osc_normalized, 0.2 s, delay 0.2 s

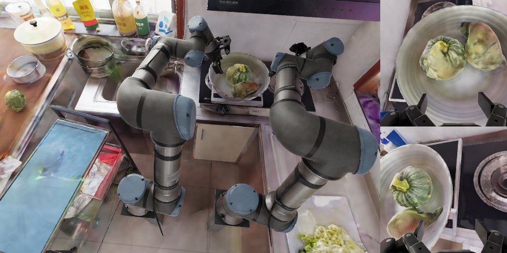R 621 -409 280, 32 34 -88, 12 -94 -32, 87. L 661 -123 285, 20 -46 -86, -98 -7 -19, 87. Camera -188 -9 1055, 51 2 -86, 8 -100 2

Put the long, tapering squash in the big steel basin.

[0.000, 0.000, 0.000, 0.002, -0.001, 0.004, -1.00, 0.238, 0.569, -0.050, 0.100, 0.056, 0.315, -0.99]
